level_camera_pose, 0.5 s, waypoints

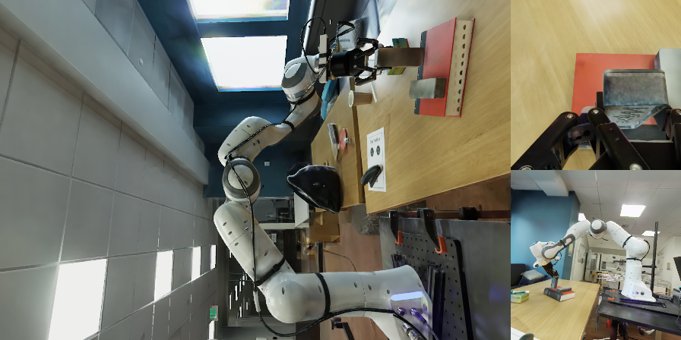R 734 344 -516, -59 76 28, 44 0 90, 50. Camera 499, 97 -5 -25, 5 100 0
R683586121441576528544500590050

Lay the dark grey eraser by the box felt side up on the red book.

R680590121437571533547500589011
